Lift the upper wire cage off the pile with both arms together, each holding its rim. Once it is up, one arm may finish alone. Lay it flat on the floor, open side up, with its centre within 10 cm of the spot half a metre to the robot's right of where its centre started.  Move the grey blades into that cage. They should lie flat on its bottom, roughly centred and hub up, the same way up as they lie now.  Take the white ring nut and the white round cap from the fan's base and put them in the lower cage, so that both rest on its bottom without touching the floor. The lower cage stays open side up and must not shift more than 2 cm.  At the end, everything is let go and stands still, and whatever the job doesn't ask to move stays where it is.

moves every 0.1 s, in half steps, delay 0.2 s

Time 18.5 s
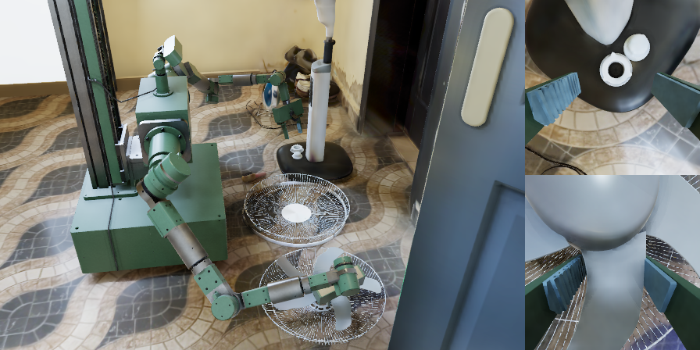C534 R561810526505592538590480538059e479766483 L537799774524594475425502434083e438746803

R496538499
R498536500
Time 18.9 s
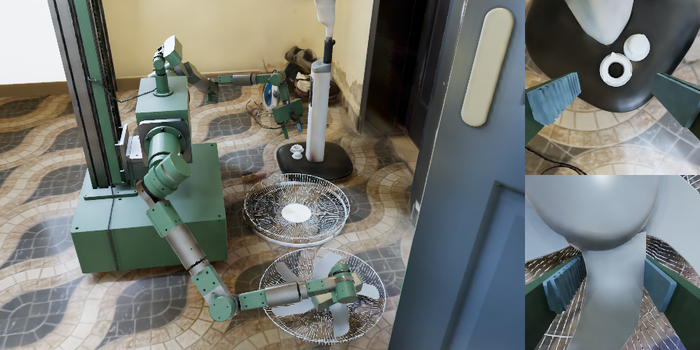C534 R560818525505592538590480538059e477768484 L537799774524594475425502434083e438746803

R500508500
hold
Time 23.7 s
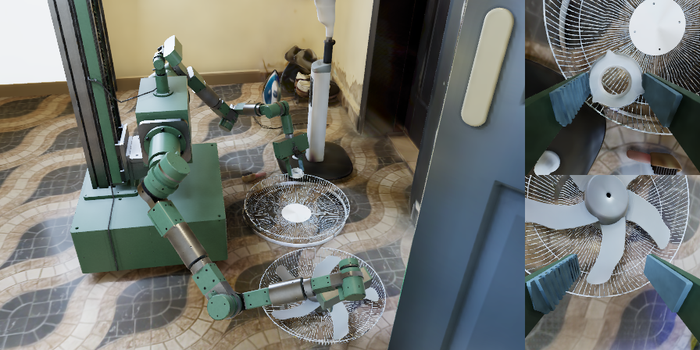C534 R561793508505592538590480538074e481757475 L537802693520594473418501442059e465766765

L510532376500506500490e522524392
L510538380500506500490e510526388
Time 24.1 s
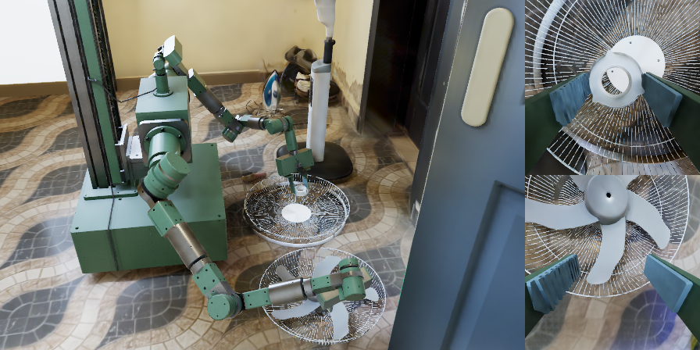C534 R561793508505592538590480538074e481757475 L540806671520594472416501445059e472769747

L503558442
L501552464e477526448
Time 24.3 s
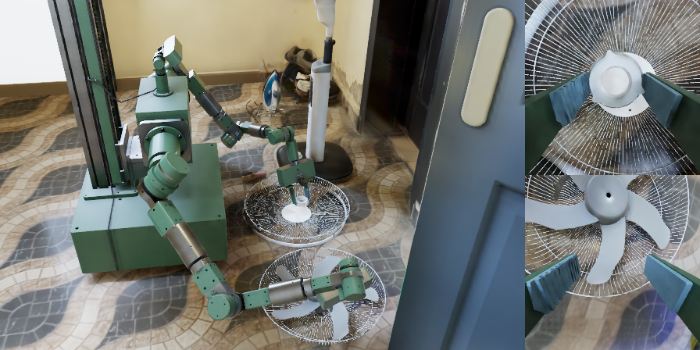C534 R561793508505592538590480538074e481757475 L540813657519594471415501447059e472771736

L500534484e476526458
L496520489
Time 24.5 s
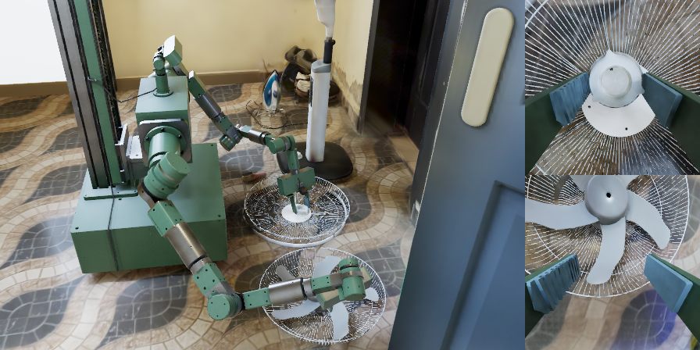C534 R561793508505592538590480538074e481757475 L541819653519594471415501448059e471773731

L499510496
hold
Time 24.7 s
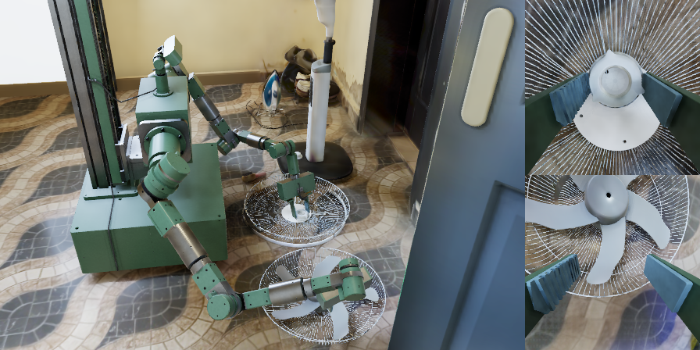C534 R561793508505592538590480538074e481757475 L540823651518594471415501448059e468776727

hold
hold
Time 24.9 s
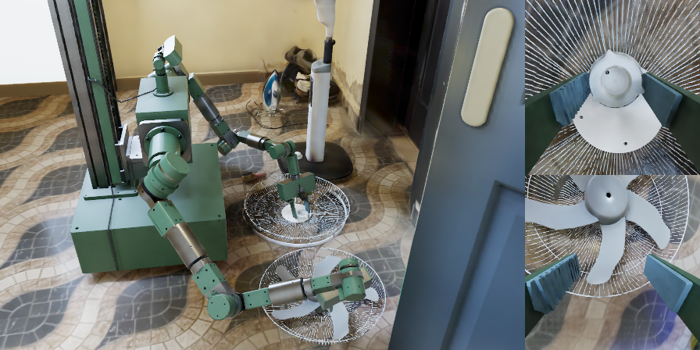C534 R561793508505592538590480538074e481757475 L541823651519594471415501448059e468776727

L500500500500502500520
L500500500500502500520
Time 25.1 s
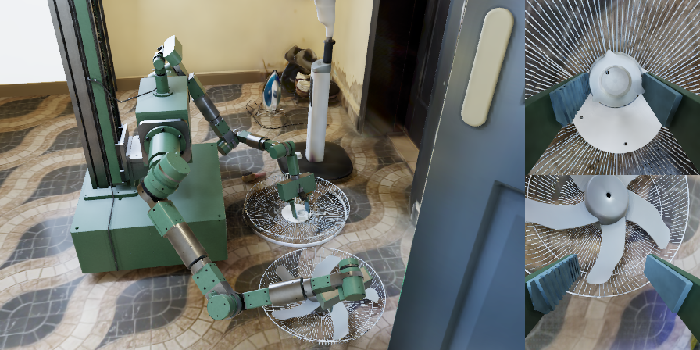C534 R561793508505592538590480538074e481757475 L541823651519594471415501448059e468776727

L500500500500500500515
hold
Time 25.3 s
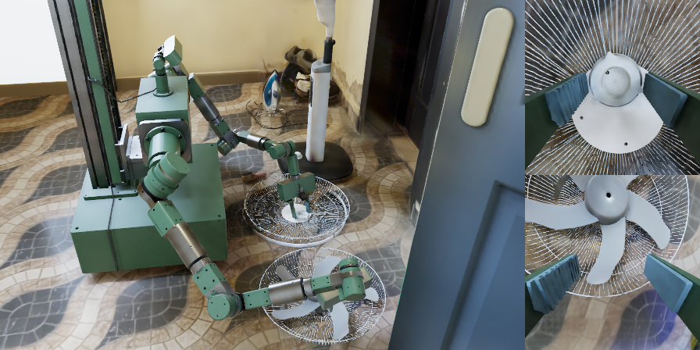C534 R561793508505592538590480538074e481757475 L541823651519594471414501448071e468776727

hold
hold
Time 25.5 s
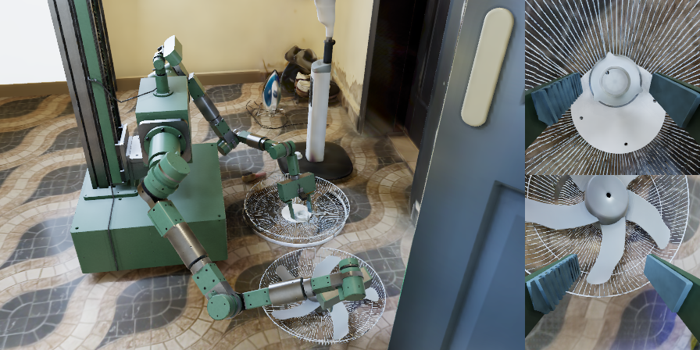C534 R561793508505592538590480538074e481757475 L541823651519594471414501448078e468776727

L500490502
L499482504
L496462516500496500500
L496442528500492498500e495504503
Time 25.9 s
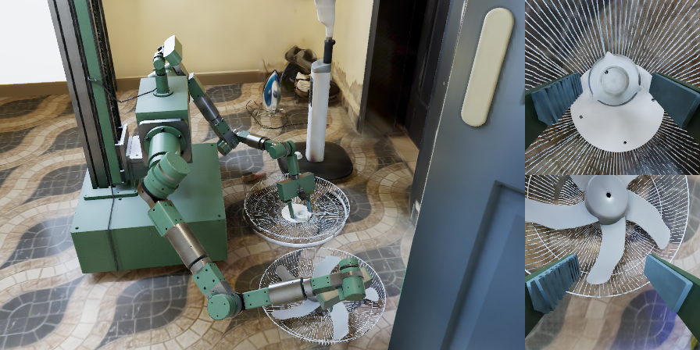C534 R561793508505592538590480538074e481757475 L540822651518594471414501448078e468776727

L496434554501488494500e487508516
L493434574501482494500
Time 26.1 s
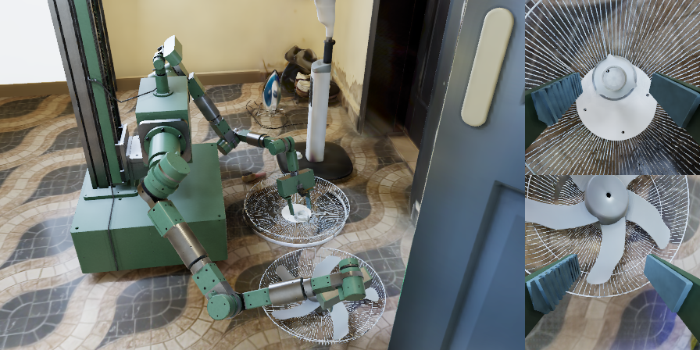C534 R561793508505592538590480538074e481757475 L540817653519594471415501447078e468776728

L491448600501478494500
L493458616501478494500
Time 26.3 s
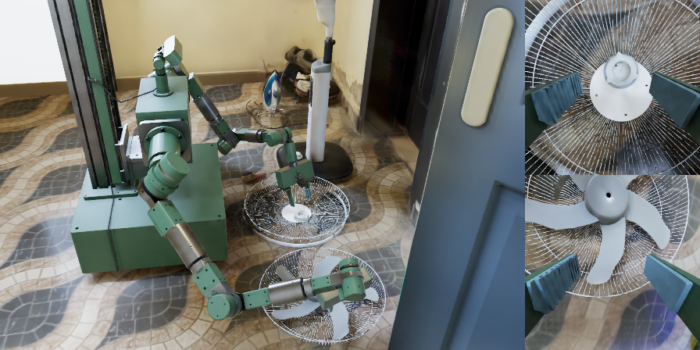C534 R561793508505592538590480538074e481757475 L540811656522593471417502444078e468776729

L491470626503480494500
L491476626501482496500
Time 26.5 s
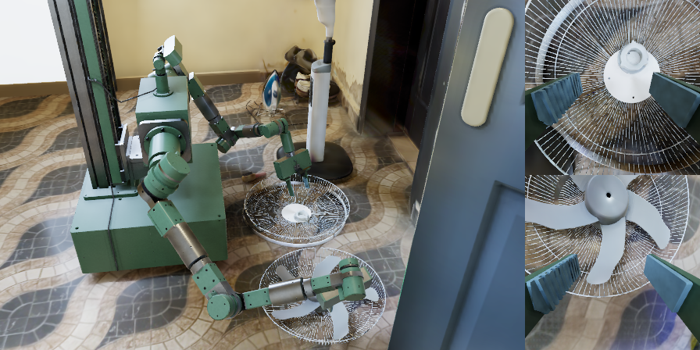C534 R561793508505592538590480538074e481757475 L539803670527593474424505436078e465777737

L491482626500482498500
L491486626500482498500
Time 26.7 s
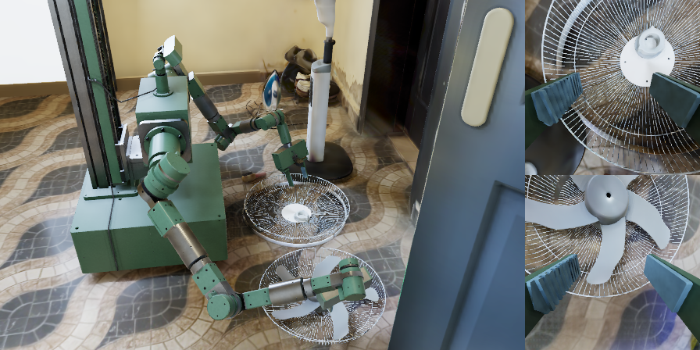C534 R561793508505592538590480538074e481757475 L538800683531592477429506430078e462778745

L491490630500482498500
L491492628498484498500
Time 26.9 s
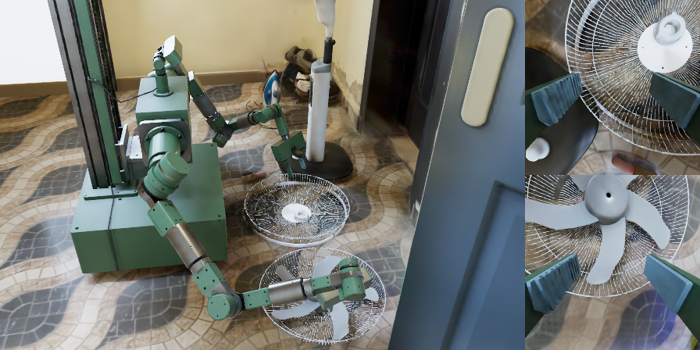C534 R561793508505592538590480538074e481757475 L537798697534592479434507425078e457778753

L491494630498484500495
L491496630498482502495e453494558
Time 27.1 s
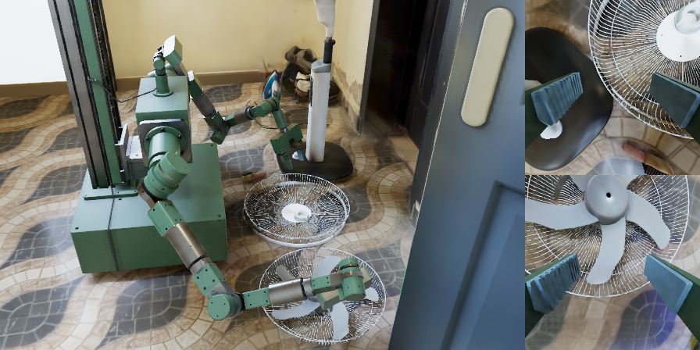C534 R561793508505592538590480538074e481757475 L537797707535592480438507422078e454778759

L491500628498482502500e452494552
L493506626498480502500
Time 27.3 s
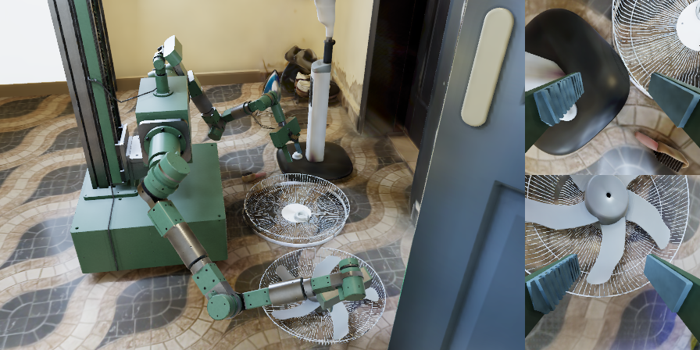C534 R561793508505592538590480538074e481757475 L536796725537591482444506417075e448777768

L496510613498482502500
L498514599496484501500
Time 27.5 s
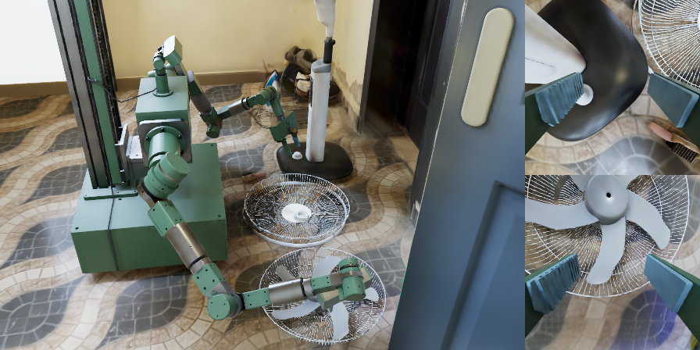C534 R561793508505592538590480538074e481757475 L535796738538591484450505414074e443776773

L500512567498490502500
L500510538500494502500
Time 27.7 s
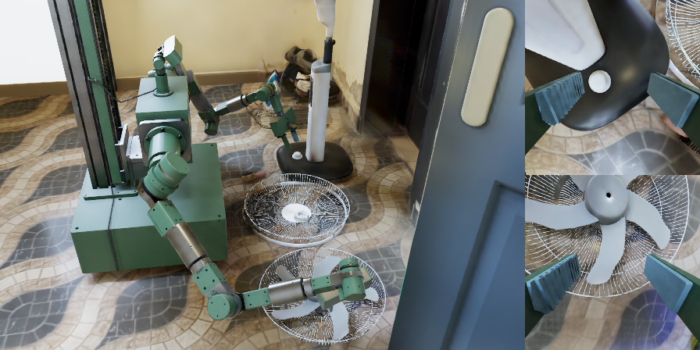C534 R561793508505592538590480538074e481757475 L535797747538591485454505411074e440775776

L502506516
L499502504
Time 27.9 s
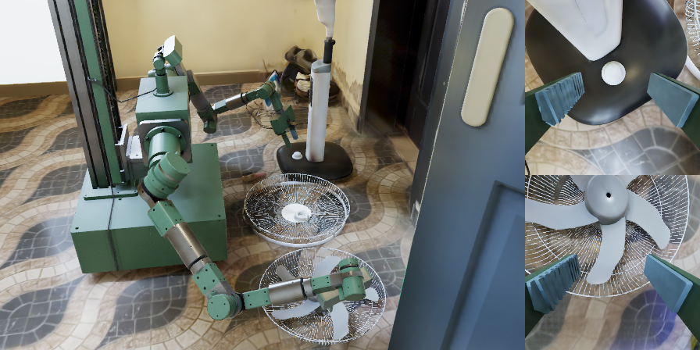C534 R561793508505592538590480538074e481757475 L535799756538592486458504409074e437774779

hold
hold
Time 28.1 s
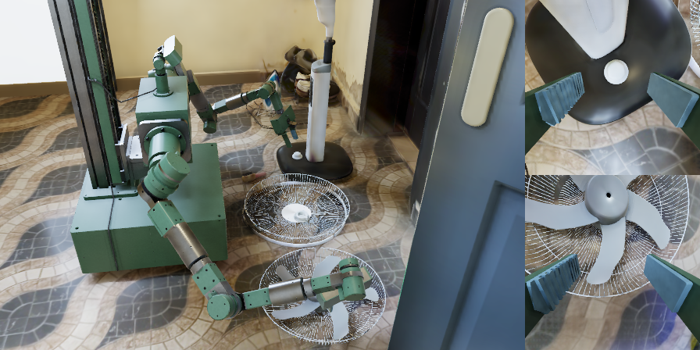C534 R561793508505592538590480538074e481757475 L535799757538592486459503409074e436774779

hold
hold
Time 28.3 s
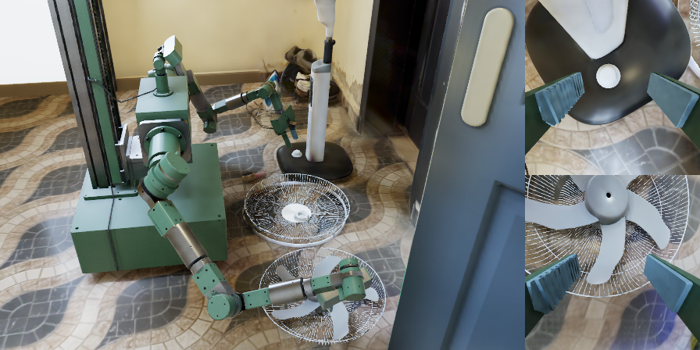C534 R561793508505592538590480538074e481757475 L535799757538592486459503409074e436774779

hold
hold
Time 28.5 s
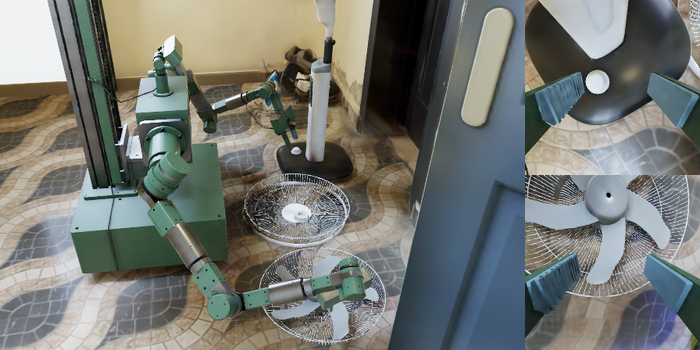C534 R561793508505592538590480538074e481757475 L535799757538592486459503409074e436774779

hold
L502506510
